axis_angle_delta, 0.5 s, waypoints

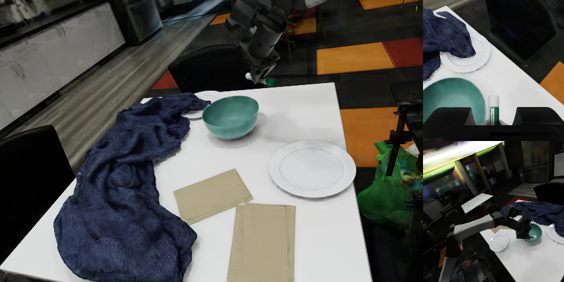R 555 -170 131, 46 -52 -72, -71 -71 6, 14. Camera 434 538 470, 33 -74 -59, -94 -24 -22

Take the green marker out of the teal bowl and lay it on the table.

position: -3.6 -3.3 -3.3; rotation: -0.09 -0.94 0.33 5.1; gripper: 0.0
